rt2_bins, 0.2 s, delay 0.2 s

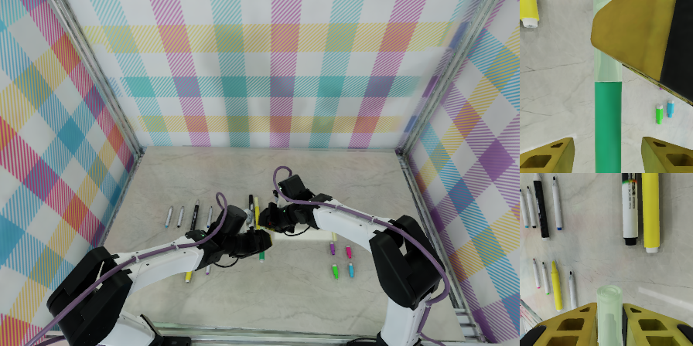R 338 17 99, 15 65 -75, 0 -76 -65, 13. L 271 21 96, 32 -62 -72, 1 -75 66, 43. Camera -80 4 868, 63 3 -77, 3 -100 -2

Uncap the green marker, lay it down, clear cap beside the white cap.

0 128 128 128 128 128 128 255 128 128 128 128 128 128 137
